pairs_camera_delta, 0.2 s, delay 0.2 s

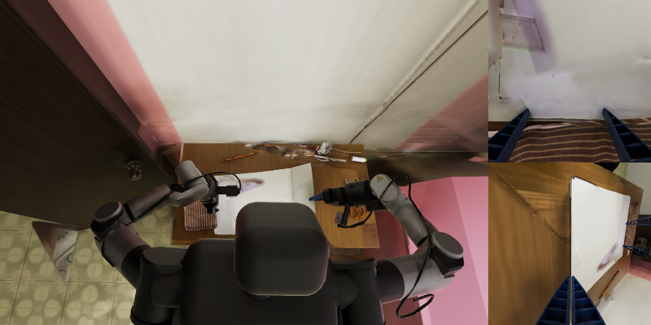R 267 143 1161, -71 22 67, -71 -23 -67, 1. L -113 147 1223, 23 30 93, 6 95 -32, 89. Camera 1220, -1 -32 -95

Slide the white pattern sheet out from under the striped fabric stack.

R: position x=+23 y=+1 z=+0 rotation rx=-0.2 ry=+0.2 rz=+0.1 grip=-1 | L: position x=+0 y=+0 z=+0 rotation rx=+0.0 ry=+0.0 rz=+0.1 grip=+1
